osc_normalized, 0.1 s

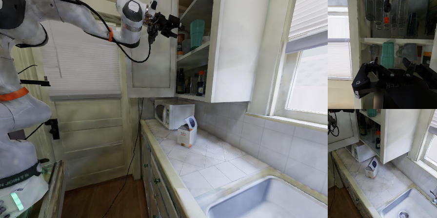R 726 -143 740, 91 -34 -23, 35 94 -2, 88. Camera 216 -617 415, 62 76 -19, 78 -63 1

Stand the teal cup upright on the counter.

[0.071, -0.029, -0.011, -0.003, 0.001, -0.001, -1.00]
